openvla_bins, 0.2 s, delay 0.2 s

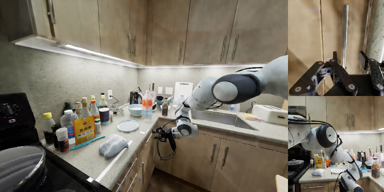R 91 343 808, -85 29 43, -34 -94 -5, 48. Camera 434, 3 -98 -21

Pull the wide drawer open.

123 130 130 127 128 128 141
